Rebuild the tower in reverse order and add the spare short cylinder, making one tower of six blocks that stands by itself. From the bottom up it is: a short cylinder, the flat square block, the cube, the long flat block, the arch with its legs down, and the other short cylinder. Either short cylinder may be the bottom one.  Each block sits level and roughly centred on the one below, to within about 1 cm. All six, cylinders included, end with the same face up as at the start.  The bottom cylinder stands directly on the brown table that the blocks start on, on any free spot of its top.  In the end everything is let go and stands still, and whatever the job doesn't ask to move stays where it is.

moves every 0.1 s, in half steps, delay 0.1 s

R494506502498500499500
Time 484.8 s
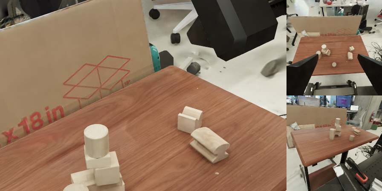C533 R519544353452565559578500563086

R488512503495498495500
R470530510489496489493
R453548517481494482493
R433568522473490476489
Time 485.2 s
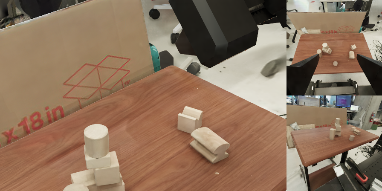C533 R513551354455573552576499565075

R424576525469490471495
R420582526469490469487
R420582526467490470500
R432570523472490474490
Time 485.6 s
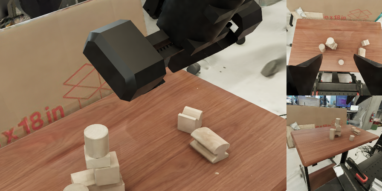C533 R498567359470590532571499571057

R443562518478492479500
R463540510487496489495
R481522507495498495500
R495506503
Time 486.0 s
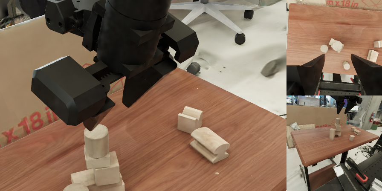C533 R490576361478595521568500573056

hold
hold
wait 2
R497506505
R493516506
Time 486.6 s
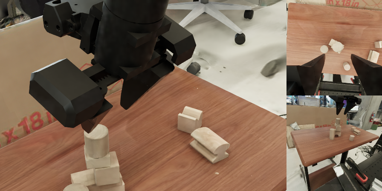C533 R490577362478595521568500573056

R487528512499498498500
R485536514
R485532514
R489528511
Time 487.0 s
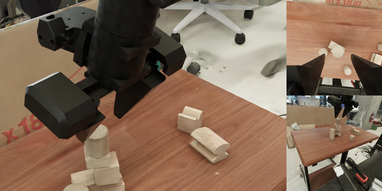C533 R487583364478596520567500574056

R492520508500500500486
R495514505500500500486
R498506501500500500475
R500504500500500500485
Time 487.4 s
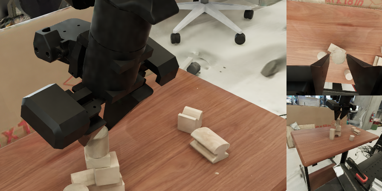C533 R486586365478596520567500574033

R500502500500500500489
hold
hold
hold
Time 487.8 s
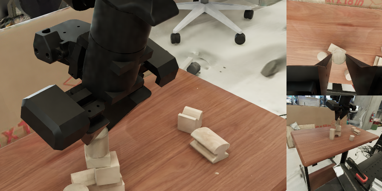C533 R486586365478595520567500574026

R500494500500500500506
R502486499
R513482519500504500500
R522482535500508500500
R536506557500514500500
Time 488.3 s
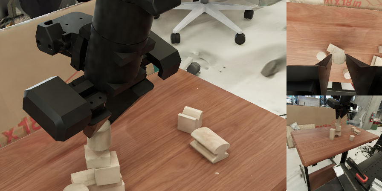C533 R489583369479596521570500572026

R541530568500518500500
R545550573500518500500
R545552573500518500500
R544554569500516500500
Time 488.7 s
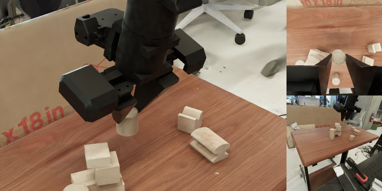C533 R497592382482596523578500562026

R541556566501516502500
R532550556502514501500
R527546545502512499500
R515532525500506500500
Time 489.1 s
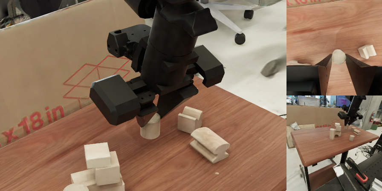C533 R504602393484596525584500555026

R506520513
R502506506
hold
hold
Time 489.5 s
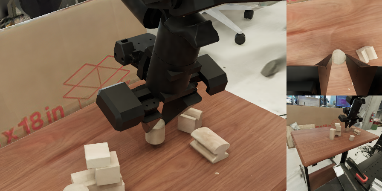C533 R505605395484596525584500554026

hold
R496504501
R494510502
R496514501
R500514500
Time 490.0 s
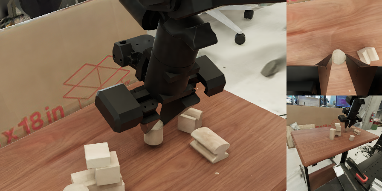C533 R505607395484595525584500554026

R500508500
R500504500
hold
hold
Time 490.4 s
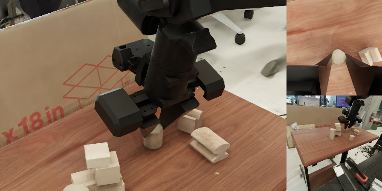C533 R505608395484596525584500554026

hold
hold
R498500501500500500531
R500500500500500500531
R500500500500500500520
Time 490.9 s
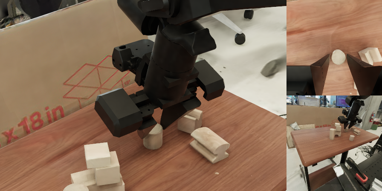C533 R505608395484595525584500554057

hold
hold
hold
hold
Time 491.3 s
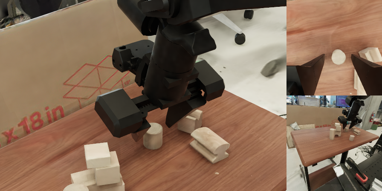C533 R505608395484596525584500554057

hold
R502494499
R503486497
R501458487500502500500
R501436479502504501500
R486424454507512504500
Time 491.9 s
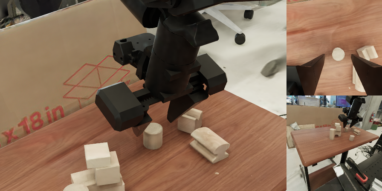C533 R505601393484595525585500553057

R474426433510518506500
R462440413510524506500
R457448408512528507500
R454464405512530507500
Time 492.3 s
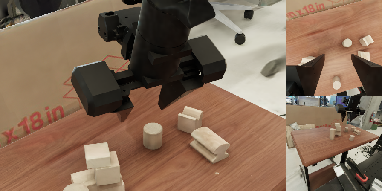C533 R498588378486593535592499539057

R451470403512530507500
R457480416512528507500
R462486429510524508500
R478498458507516502500
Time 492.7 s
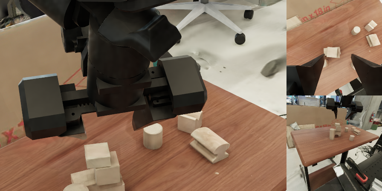C533 R489583361490588545598500521057

R488504478504508501500
R497504495
hold
hold
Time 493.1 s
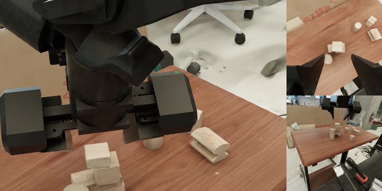C533 R487583358491588548598500518057

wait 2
R500508506
R497516513
R496530524
R495538528
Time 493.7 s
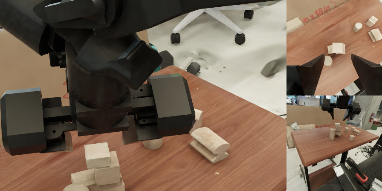C533 R487586361491587548598501518057

R495536526
R496530522
R498520515500502500486
R499514511500502500486
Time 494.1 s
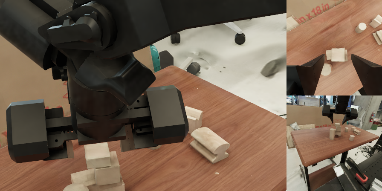C533 R486592365491587548598500517047

R499508504500500500475
R501504502500500500483
R500502500499500498488
hold
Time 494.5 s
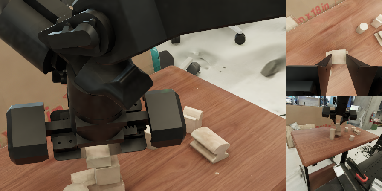C533 R486593366491587548599500517026

hold
hold
R499502498500500500506
hold
R502492501
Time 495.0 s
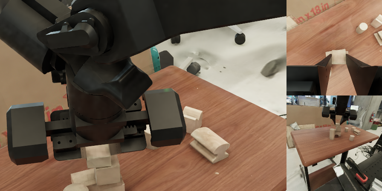C533 R486593366492587548599500517026

R501482502
R515480525500490500500
R530480548502480499500
R548494576502472499500
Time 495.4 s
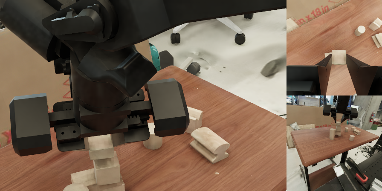C533 R489590370489588547597500523026

R553506587502468499500
R556520591501466498500
R555528589501464498500
R542536571501470498500
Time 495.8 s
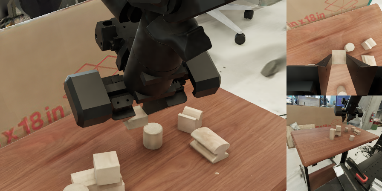C533 R500594388479588543590500545026

R532536558502478499500
R515530531500488500500
R506522515
R499508502
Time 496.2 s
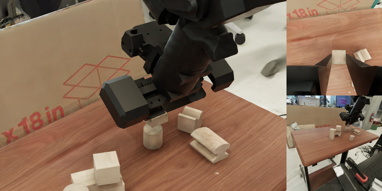C533 R505600395474588540584500554026

hold
hold
hold
R501504502
R498512499
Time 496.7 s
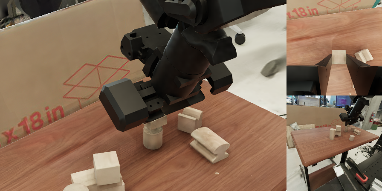C533 R505601395474588540584500554026

R498512501
R500512500
R500506500
R500504500
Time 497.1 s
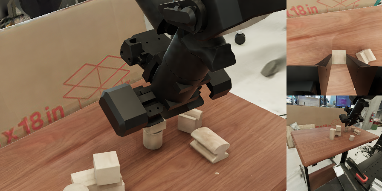C533 R504603395474588540584500554026

hold
hold
hold
hold
R500498500501500502531
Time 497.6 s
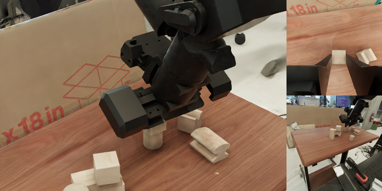C533 R504603395474588541584500554026

R500500500500500500531
R500500500500500500519
hold
hold
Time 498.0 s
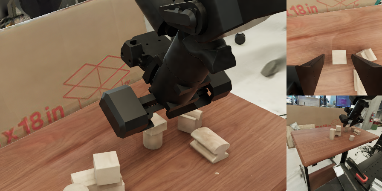C533 R504603395474588541584500554057

hold
hold
R501492498
R503484495
R500460475500504500500
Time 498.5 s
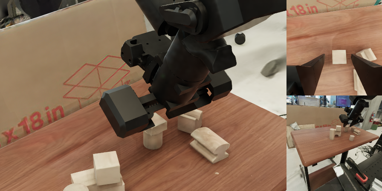C533 R505602395474588541584500554057

R495438460502508499500
R478438427502520501500
R466446404503528503500
R455464386503534503500
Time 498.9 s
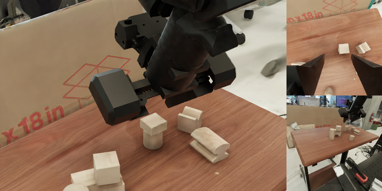C533 R501591382479587545590500543057

R453472386503536505500
R457486402503532503500
R462492415503526503500
R476500449501516502500
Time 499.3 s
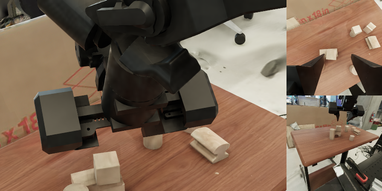C533 R492587361488585551597500523057

R487504475501510502500
R497504497
hold
hold
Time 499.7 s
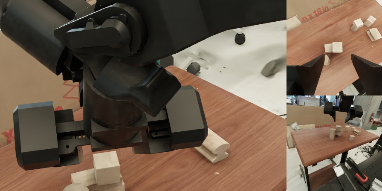C533 R490587358490585552598501519057

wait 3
R500508506
R495516514
R494528524
R496536530
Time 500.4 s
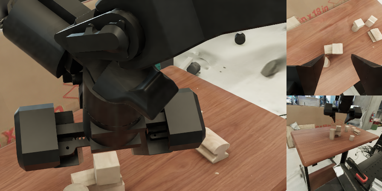C533 R490590361490585552598501518057

R495536526
R494530522
R496520516502500499486
R497512511502500499486
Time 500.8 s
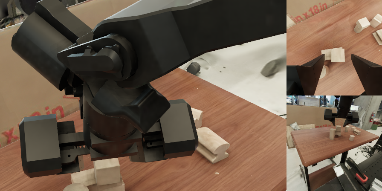C533 R489596365490585552598500518046

R499506504500500500476
R501502502500500500483
R500500500500500500489
hold
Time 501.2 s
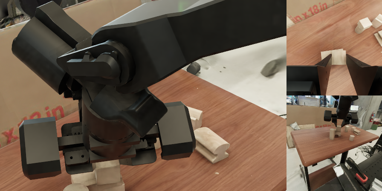C533 R489597366490585552598500519027

hold
hold
R501492502500500500506
R502486501
R512476520500492500500
